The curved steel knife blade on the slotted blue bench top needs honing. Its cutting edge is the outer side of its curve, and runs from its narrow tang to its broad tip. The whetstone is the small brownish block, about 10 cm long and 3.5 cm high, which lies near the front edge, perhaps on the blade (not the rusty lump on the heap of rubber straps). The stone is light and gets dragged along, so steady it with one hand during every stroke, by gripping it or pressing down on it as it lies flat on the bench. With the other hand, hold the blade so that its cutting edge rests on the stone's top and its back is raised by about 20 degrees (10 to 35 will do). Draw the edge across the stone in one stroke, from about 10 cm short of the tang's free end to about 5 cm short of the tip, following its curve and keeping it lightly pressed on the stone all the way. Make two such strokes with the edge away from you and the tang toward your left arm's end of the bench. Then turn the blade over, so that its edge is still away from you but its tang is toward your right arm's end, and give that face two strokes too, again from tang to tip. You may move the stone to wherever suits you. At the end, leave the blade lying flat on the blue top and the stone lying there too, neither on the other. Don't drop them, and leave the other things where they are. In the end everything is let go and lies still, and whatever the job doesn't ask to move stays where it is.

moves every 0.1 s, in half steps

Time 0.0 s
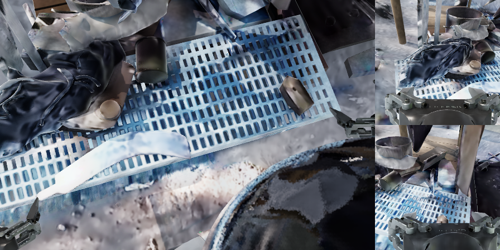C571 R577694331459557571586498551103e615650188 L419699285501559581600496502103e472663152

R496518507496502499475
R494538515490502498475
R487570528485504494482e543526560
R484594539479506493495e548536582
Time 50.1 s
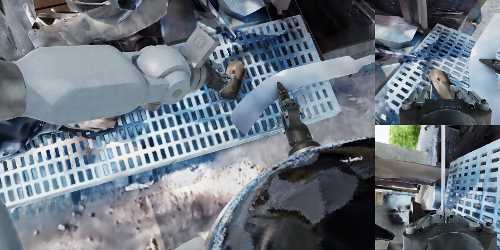C571 R550730352480524595522596480004e610675213 L522724356543582538570497428044e424610295

R414490431529452484497 L505412413475488502540
R414498431527452484497 L503430404470486505529
R411494443527452484497 L507458421477490502518
R408492454526454486497e513506532 L509478449483492502506
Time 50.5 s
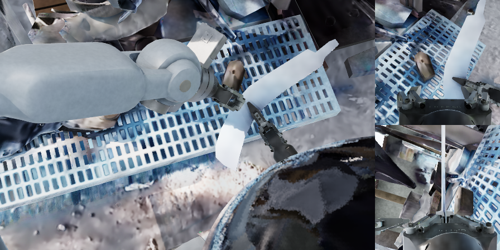C571 R531728339449508586534593511004e617672216 L521714338537590525577486437079e419602292

R426490473521466491497e501512527 L506494475491496502500
R450494485512478493497 L509490498
R475498494505490495497 L507492504e509480504
R492496498 L507492506e509480504
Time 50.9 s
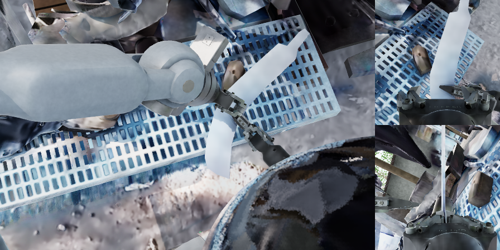C571 R522727337438504578536590524004e618673221 L522714336536590523577485438079e420600293

L507492506
L507492506
L505494503
L503498503
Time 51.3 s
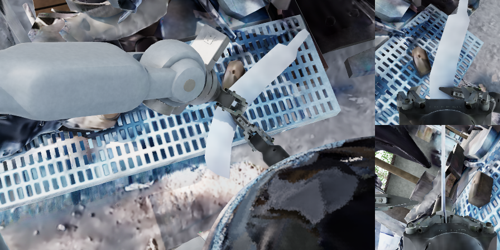C571 R522727337438504578536590524004e618673221 L522713336536590524577486438079e421599293

L501498502
hold
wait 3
L507514504
L513530507
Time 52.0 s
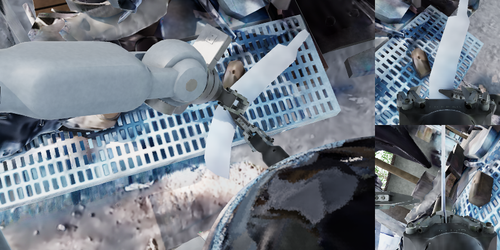C571 R522726337438504578536590524004e618673221 L523714337536590524577486438079e422600294

L520552509499500498500
L523562514
L516550510
L510532509
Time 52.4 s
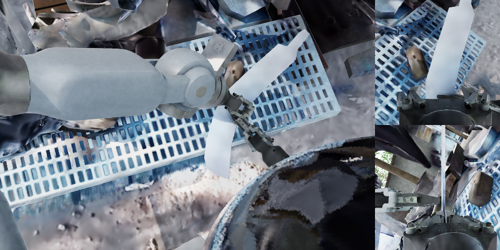C571 R522726337438504578536590524004e618673221 L528724339537590523577484438079e427607297

L504514507500500500460
L501506502500500500460
L498500501500500500467
L498500500500500500476
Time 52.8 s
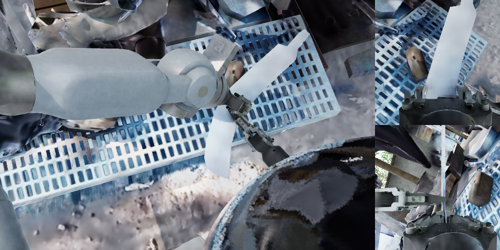C571 R522726337438504578536590524004e618673221 L528725339537590523577484438061e427608297

L498502500500500500476
L498502500500500500476
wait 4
R500500502502500500528
R500500502502500500528
R500502502500500500521
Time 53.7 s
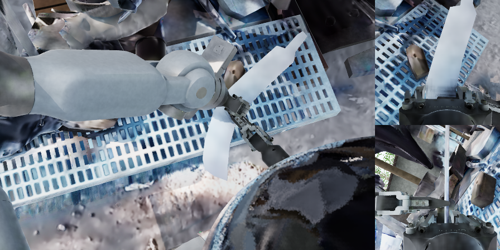C571 R522725337438503578535590525027e617673221 L527726339537590523577484438061e427609297

R502508499498500500506 L505494503
R502508499 L505494503
R502506499 L503494503
L503496503
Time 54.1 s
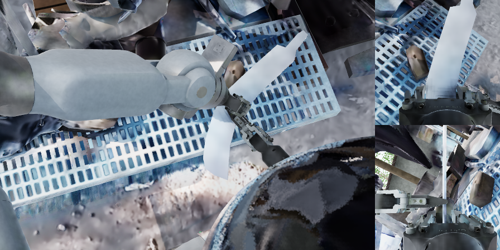C571 R522726337438503578536590525030e618673220 L528726339537590523577484438061e427608297

R510502486 L504498501
R521500474
R547498452
R567492438
